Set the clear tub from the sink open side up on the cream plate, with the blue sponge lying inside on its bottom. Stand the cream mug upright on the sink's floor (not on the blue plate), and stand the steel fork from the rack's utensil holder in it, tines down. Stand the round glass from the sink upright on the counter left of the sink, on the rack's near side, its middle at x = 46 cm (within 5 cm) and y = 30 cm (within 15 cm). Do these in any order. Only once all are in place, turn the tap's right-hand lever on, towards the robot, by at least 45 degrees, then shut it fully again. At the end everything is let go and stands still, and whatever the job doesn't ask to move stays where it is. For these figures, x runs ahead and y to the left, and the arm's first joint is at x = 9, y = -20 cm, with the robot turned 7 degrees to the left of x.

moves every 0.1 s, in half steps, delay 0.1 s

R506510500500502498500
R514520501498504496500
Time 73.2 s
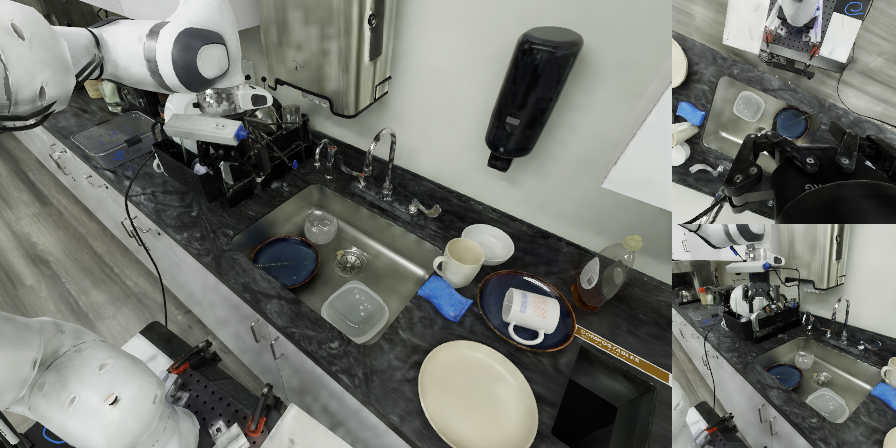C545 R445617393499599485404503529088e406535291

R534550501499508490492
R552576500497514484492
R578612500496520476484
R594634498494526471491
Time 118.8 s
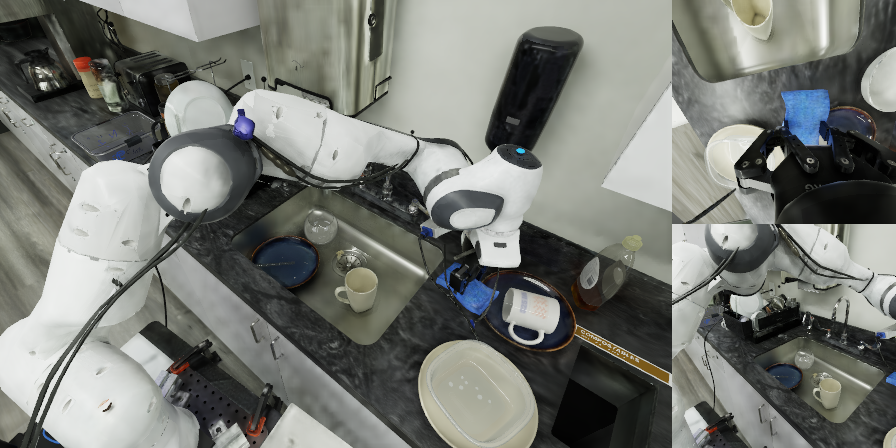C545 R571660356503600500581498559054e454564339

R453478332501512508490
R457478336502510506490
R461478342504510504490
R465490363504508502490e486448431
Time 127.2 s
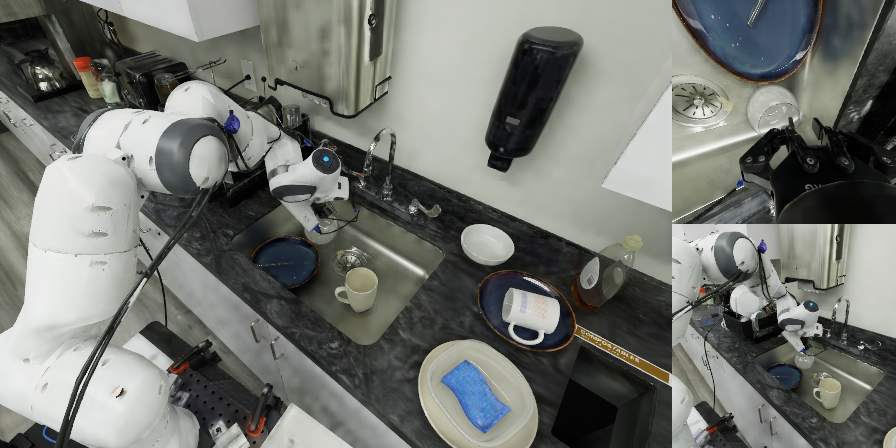C545 R477689460483587547431455557037e433565353

R496496498
R496496496
R496498496
R496498496
R496498496
R496498496
R496498496
R496498496
R496498496
R496496496
R498496496
R498498496
R498498496
R500500496
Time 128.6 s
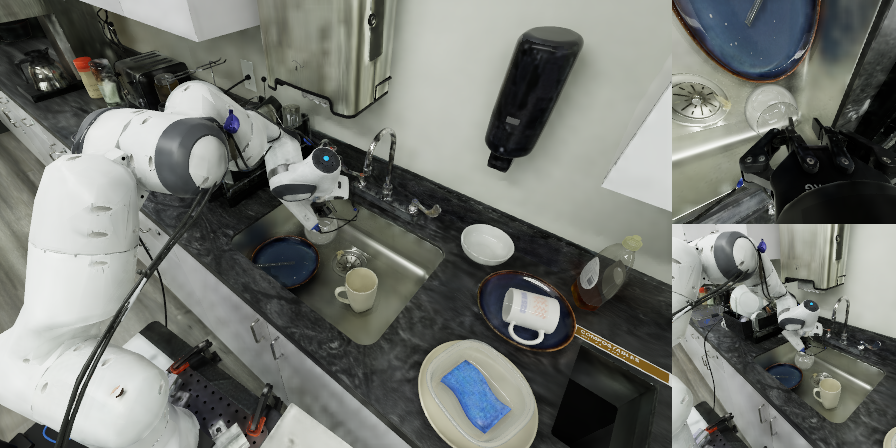C545 R476689460483586547431455557037e433565353

R500500496
hold
hold
hold
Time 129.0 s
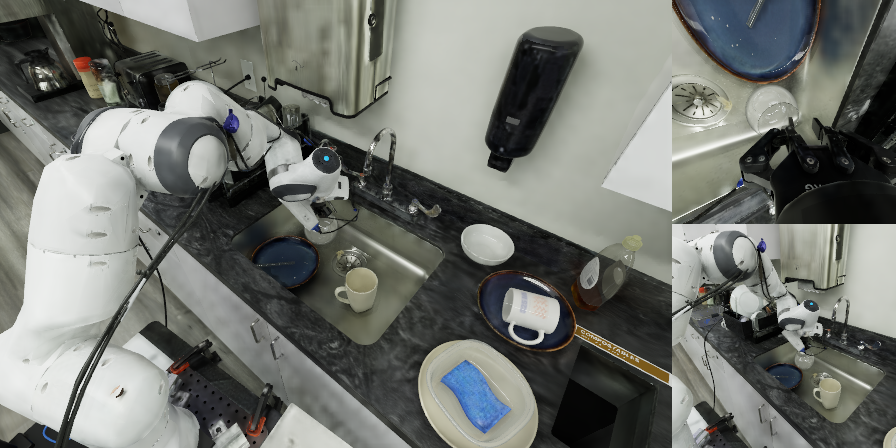C545 R476689460483586547432455557037e433565354

hold
R500510506
R499520514
R496542528
R495564542
R496574550
R499574556
R504564552
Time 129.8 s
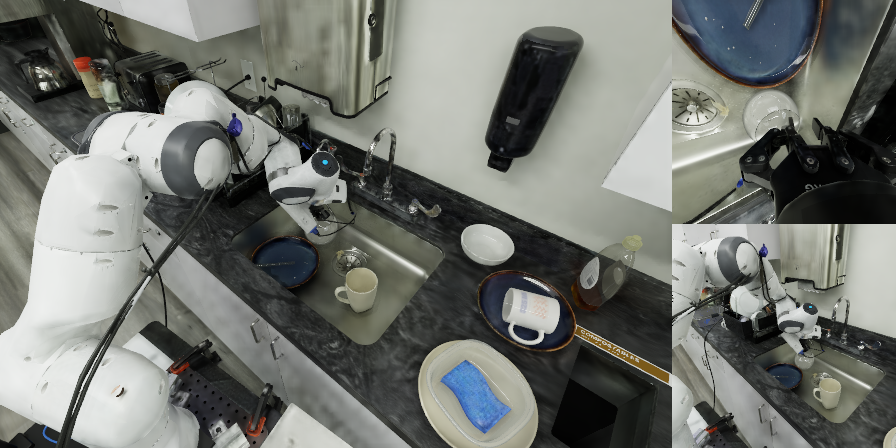C545 R474696462481587546431455557037e433569356

R508550549504504496500
R511534541504504494500
R513522535504504494500
R514516531504504494500
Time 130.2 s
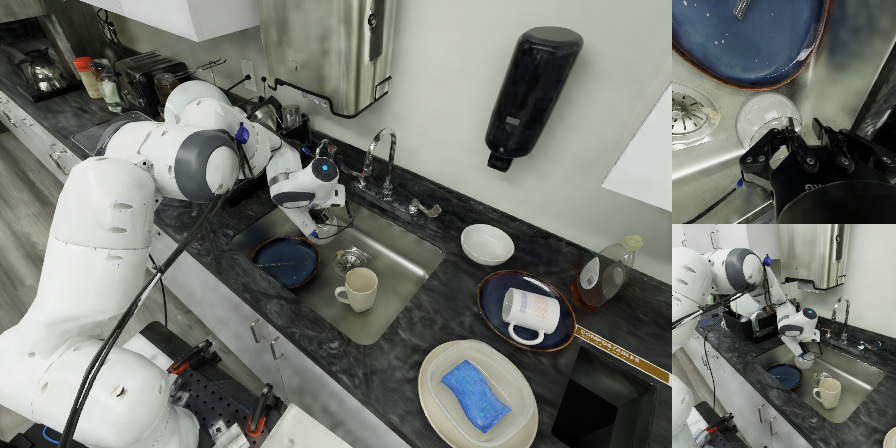C545 R473700464480587545432455557037e434573359

R514514527504504494500
R514514525504504494463
R512516523504504494463
R510516521502502496466
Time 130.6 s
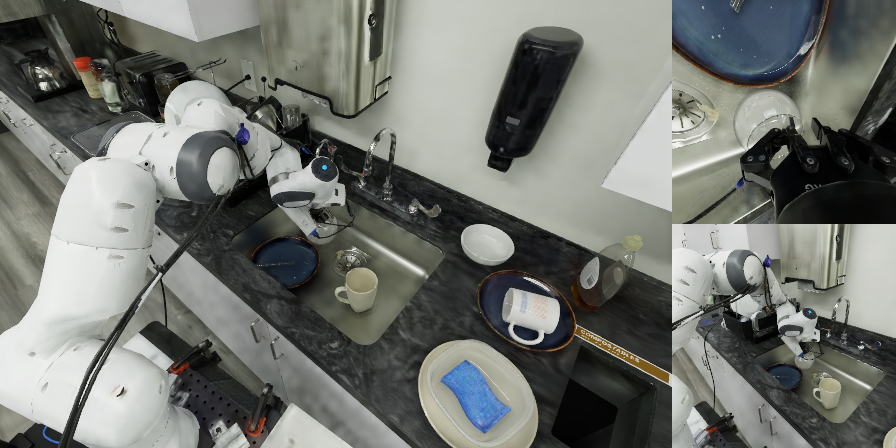C545 R474700466482587547432455557025e434574360

R507512515502502498475
R507506509502500498485
R504500504502500500494
R502500498500500500494
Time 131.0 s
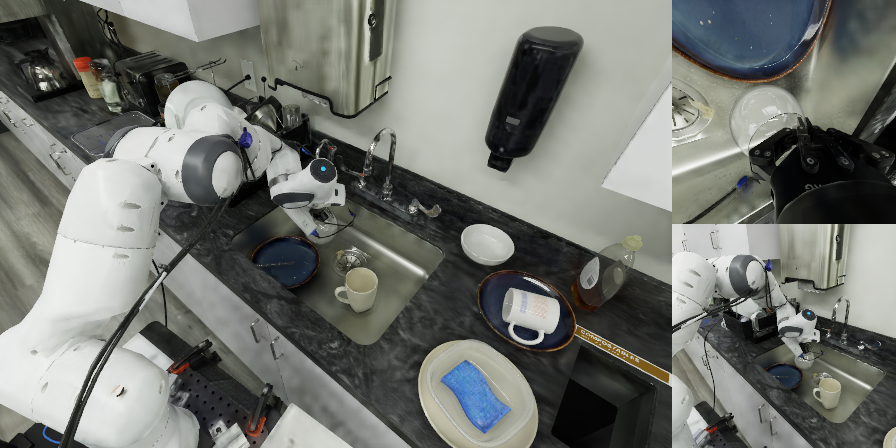C545 R475702468483586548431455557006e434576361

R500500496500500500494
R500500496
R500500496
R500500496
R500500496
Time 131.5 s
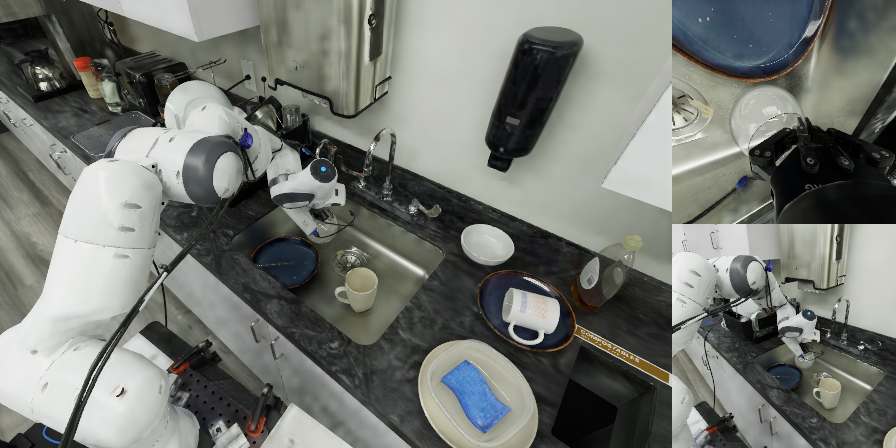C545 R475702468483586548432455557006e434576361

R500500496
R500500496
R500500496
R498500496
R498500496
R498500496
R498500496
R498500496
R498500496
R498500496
R498500496
R498500496
R498500496
R498500496
R498500496
R498500496
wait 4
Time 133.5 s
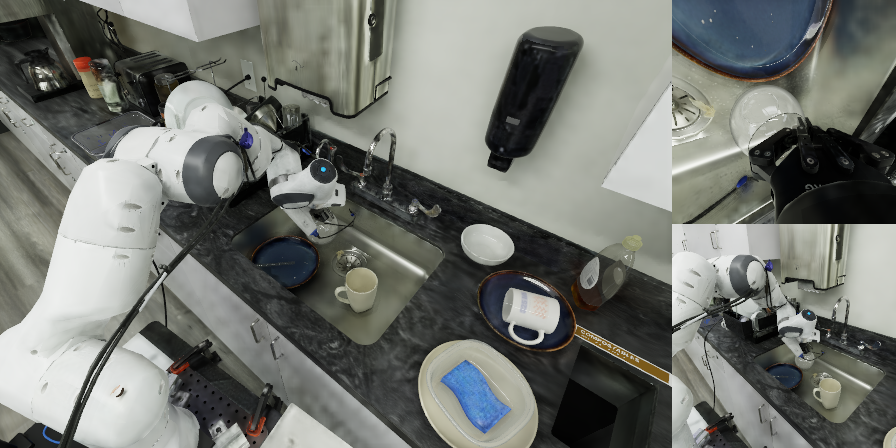C545 R475702468484586548431455557006e434575361

hold
R498488498
R498476498
R498442494
R501408492
R495364490
R485332483
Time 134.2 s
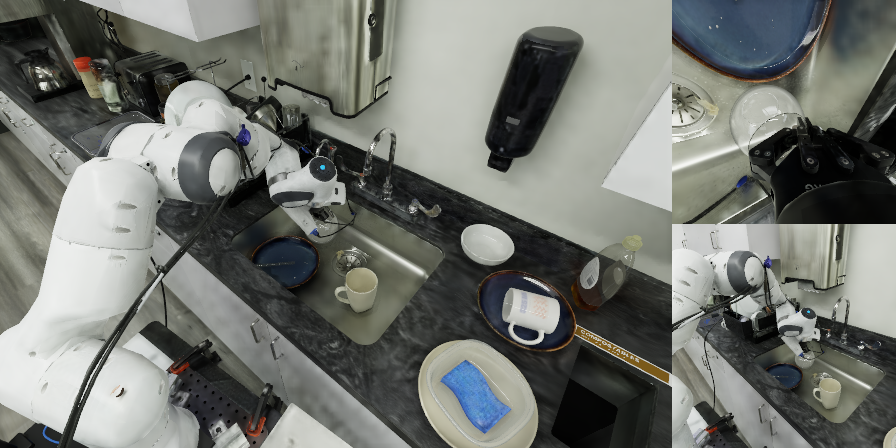C545 R476696466485586548430456557006e433571357

R466312473
R453304464498500506494
R426322446498500506494
R405340430496500506494
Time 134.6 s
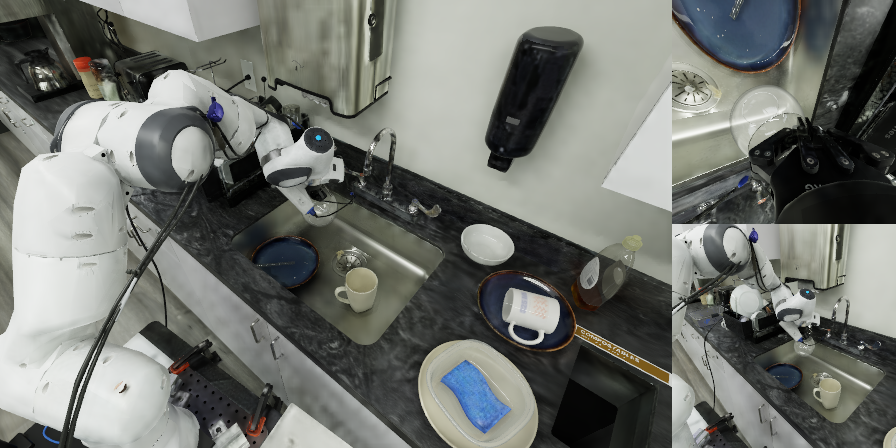C545 R472671464484586549430456556006e428557347

R377384412496500506494
R355418402496500506494
R344448395
R344464395498502500494
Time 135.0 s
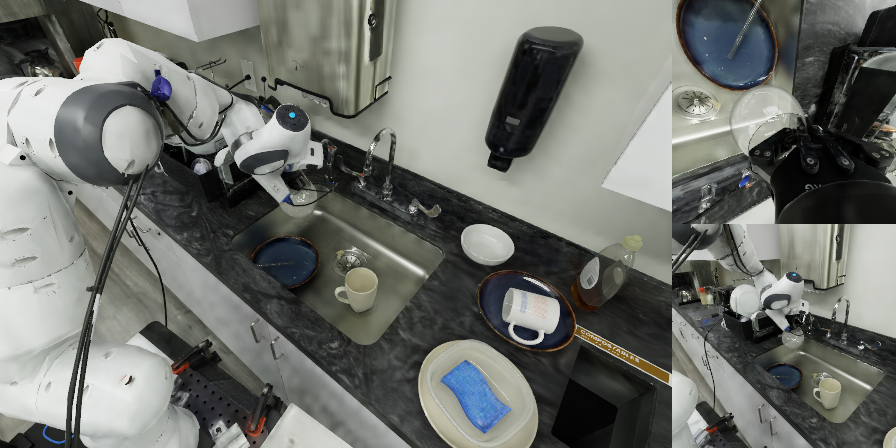C545 R453659452481586547430455555006e420545332

R343470403500502500494
R343468411502500498494
R342464421
R341462431504500500494
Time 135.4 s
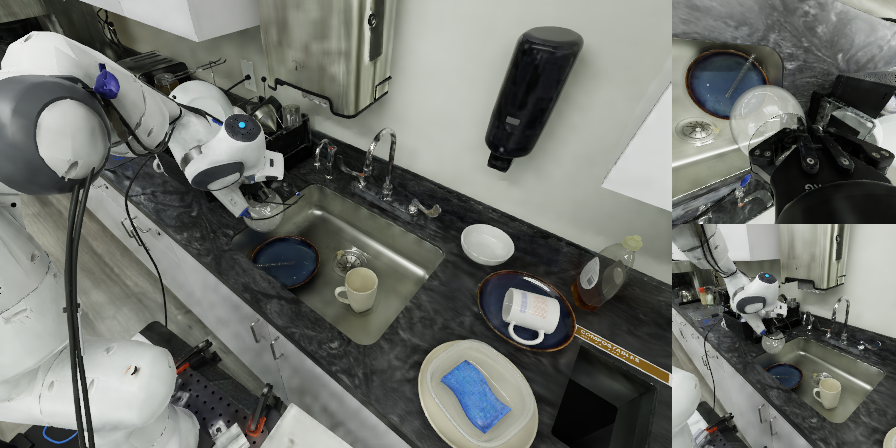C545 R429659438481587545428456554006e414539319

R338460445
R335460457504500500494
R337460481504498500494
R339460501
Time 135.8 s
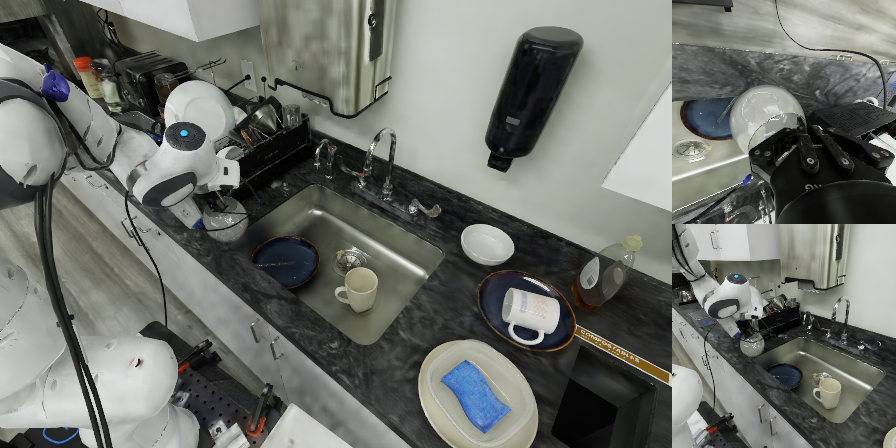C545 R407658429480588544426457552006e410536310

R367462537506498502494
R388466567506500504494
R421482582504500504494
R442500594
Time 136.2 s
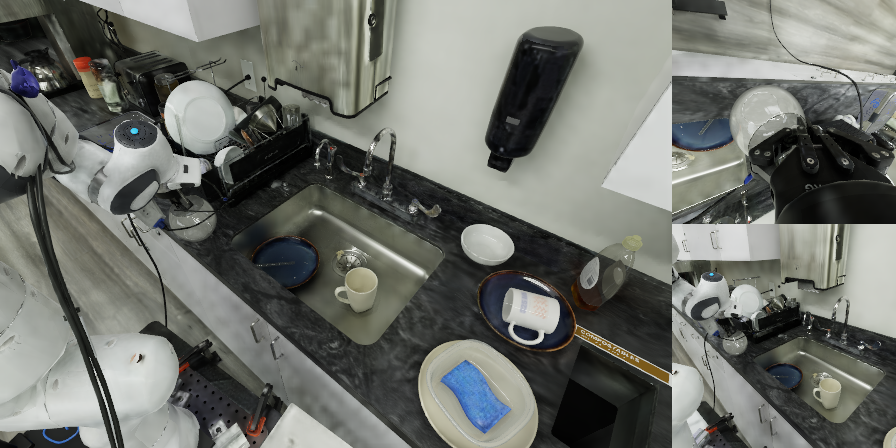C545 R385655429478587544423457548006e406536309

R463522583502504504494
R476536568502504504494
R482534555504506504494
R484522549504504504494
